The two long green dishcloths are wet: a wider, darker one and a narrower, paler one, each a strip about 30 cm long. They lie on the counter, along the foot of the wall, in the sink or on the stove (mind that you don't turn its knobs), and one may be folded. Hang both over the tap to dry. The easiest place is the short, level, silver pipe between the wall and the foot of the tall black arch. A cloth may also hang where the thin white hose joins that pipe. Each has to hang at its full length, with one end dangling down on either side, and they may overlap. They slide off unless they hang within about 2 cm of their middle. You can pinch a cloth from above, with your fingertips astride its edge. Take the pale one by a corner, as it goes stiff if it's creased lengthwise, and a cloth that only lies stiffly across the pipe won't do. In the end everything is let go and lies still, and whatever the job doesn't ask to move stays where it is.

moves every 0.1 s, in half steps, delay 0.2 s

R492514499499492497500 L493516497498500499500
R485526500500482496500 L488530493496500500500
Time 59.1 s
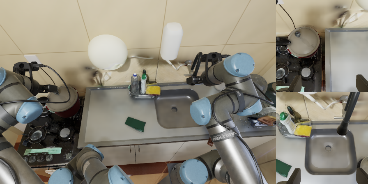C556 R573657371498587549600500505088 L386657360496587548600501507088

R464562498497458490500 L472570484489500500500
R451584499497442486500 L460596477485502500500
R434612497497426481495 L447626472481502499494
R430618497498422480495 L443634470481502499494
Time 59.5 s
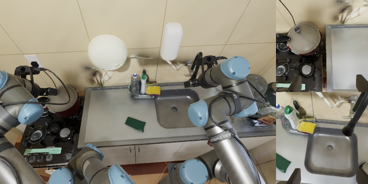C556 R569664371493588547598496521088 L383665358496589545600501507088

R428626497496418479493 L442642468481500499491
R428624497496418477500 L442640468479502498500
R428624497496418479500 L442640468479502498495
R428624497496418479500 L442640468479502498500
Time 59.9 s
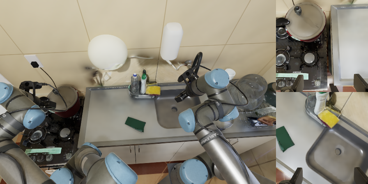C556 R557685370483591539575486565082 L373689352497594534600501505081

R431622495496420479500 L442642468481500499495
R431622495496420479500 L442640468479502498500
R432620496496420479494 L442640468479502498494
R432620496496422479494 L442640468478502500500
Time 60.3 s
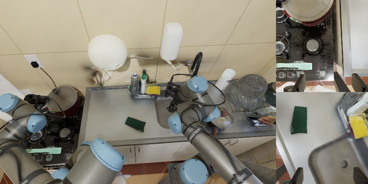C556 R544708370479594527530480593081 L363715347499598521600500504076

R435616495496422479492 L442642468478500500494
R435616495496424479500 L444642467479502498500
R437616496495424481500 L452644470484502498500
R437616496497424481500 L459646473487502499500
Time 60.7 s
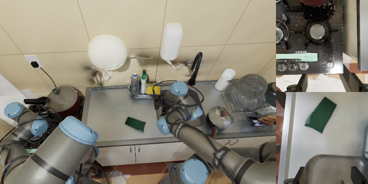C556 R532729369482597514479482596074 L352740341499600508600501503070

R437616496497424481495 L470648479494500500500
R436616498498424480495 L476650484
R441610497498428480494 L484654487
R442600498497432481500 L486654488
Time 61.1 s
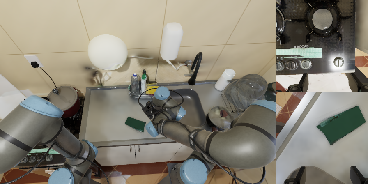C556 R520750368489599504435490575071 L345767336500600501600500502068

R460572499496452488500 L488646487
R470548501497468492500 L490634487
R487520501500486496500 L490598492
R493508501501492498500 L491568494
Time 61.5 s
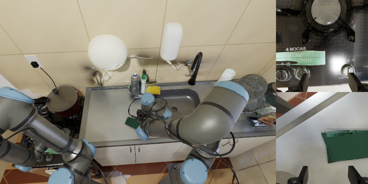C556 R511767368499600500411499546067 L342794334500600501600500502068

L494528498
L498512499
hold
hold
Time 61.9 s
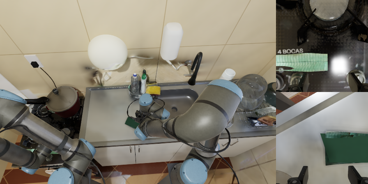C556 R510768368500600500409500541067 L341806333500600500600500502068

R498512495500502500492 L498512504498500499494
R495522491500502500492 L497524507498500499494
R490546483500502500474 L495550513498500499485
R486558477500500500481 L493566517500500500490
R486562475500500500472 L494568515500500500486
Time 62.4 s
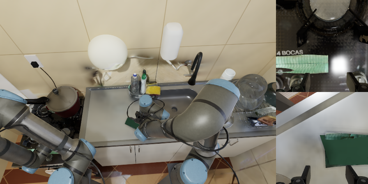C556 R509771367500600500409500542059 L341808334500600500600500502063

R490554481500500500486 L495558511500500500494
R496540490500502500490 L498540506
R498530495 L498530504
R500518500 L500518500
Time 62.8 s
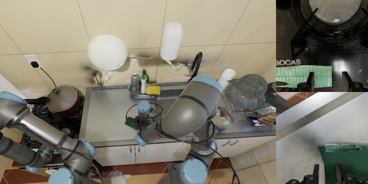C556 R507781364500600500409500542031 L340819336500600500600500502049

R500514500 L500514500
R500506500 L500506500
hold
hold
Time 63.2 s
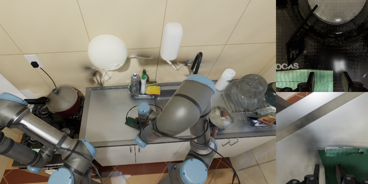C556 R507784363500600500410500543030 L340823336500600500600500502048

hold
R500502500 L500504500
L500506500
L500506500
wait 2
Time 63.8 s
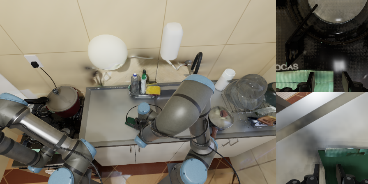C556 R507785363500600500410500543030 L340823336500600500600500502048

hold
R500500500500500500470 L500500500500500500460
R500500500500500500470 L500500500500500500460
R500500500500500500470 L500500500500500500460
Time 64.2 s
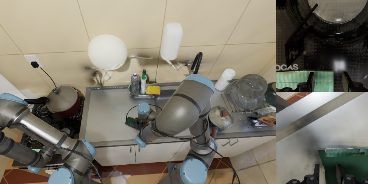C556 R507785363500600500410500543030 L340824336500600500600500502048

R500500500500500500485 L500500500500500500468
R500500500500500500492 L500500500500500500484
R500500500500500500492 L500500500500500500492
R500500500500500500492 L500500500500500500492
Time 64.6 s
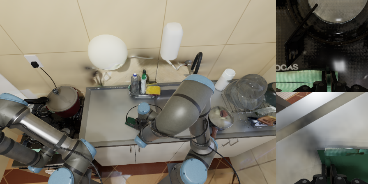C556 R507785363500600500410500543009 L340824336500600500600500502009

L500500500500500500492
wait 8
R497494501 L497494501
R494488504 L494486500
R486472507 L487470499
R481460510 L482456497
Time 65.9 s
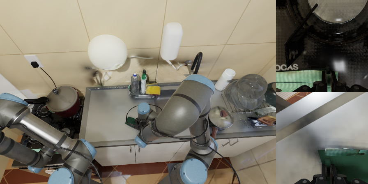C556 R507784363500600500410500543009 L339823336501600500600499502009

R474440515 L473438498
R471430518 L467426497
R462412524 L458406496
R458402524 L455394495
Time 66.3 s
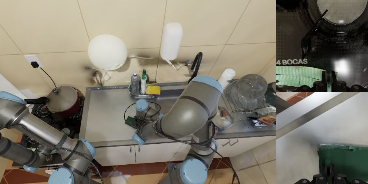C556 R504777365500600500410500543009 L336815336501600500600499502009

R458386528 L454376496
R463378528499498502492 L453366498
R479372526501496503492 L461356499
R492372525502496505492 L468354500
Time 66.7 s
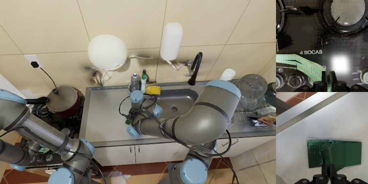C556 R496758370500600500410500543009 L328795335501600500600499502009

R515376521504494506492 L482352501
R527378519503494508492 L490350504
R549382511503492508492 L510354508
R561384510503492510492 L523356512
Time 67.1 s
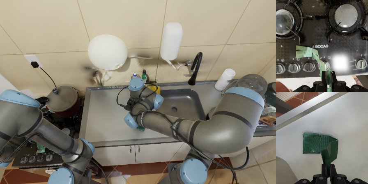C556 R496736374497600501408497540009 L323769336501600500600499502009

R581386507504490512492 L545364516
R591388505504488512492 L557366519
R601388502505488513492 L573374521
R601390502505488513492 L582378522
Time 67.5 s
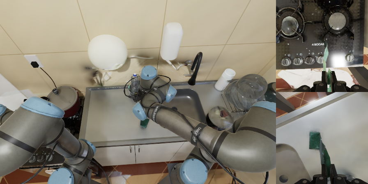C556 R508715376491600502407490534009 L328743338501600500600499502009

R600390508505492515492 L595390526
R599392512505492515492 L603398529
R595392521505496513492 L615416532
R593392527507498514492 L623428533
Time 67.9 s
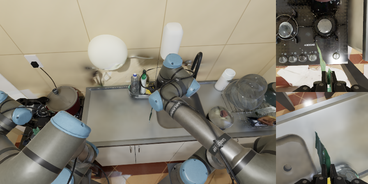C556 R526695377482598504406481528009 L344722342501600500600499502009

R588392538507504516492 L630444536
R586394544506508517492 L632450536
R583396555506512517492 L638466539502498501492
R581398561508514516492 L639474539
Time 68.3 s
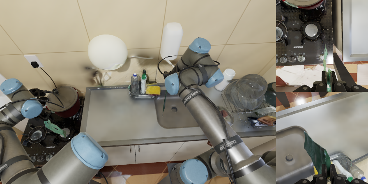C556 R543675382473596508408471526009 L366710348501600500600499502009

R576400572508518516492 L643488541
R574402578508522518492 L643496541500498500492
R570408587506522517492 L635502540
R568414588507520516492 L623502537
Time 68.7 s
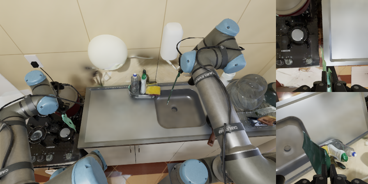C556 R557657394464592516415460533009 L392706356500600500600500503009

R561426594505516513492 L604502531
R558434597505516513492 L593504527
R549448602504512510492 L573502523500498500492
R546456605503512508492 L562502519
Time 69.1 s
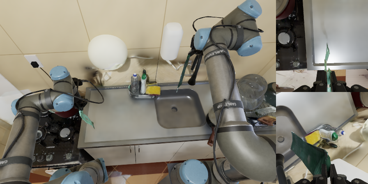C556 R569641411457587525424451542009 L413706362500600500600500504009

R537468599502508505492 L540500512
R532476595500506504492 L529500508
R524488583 L511498505
R521494576 L506500502
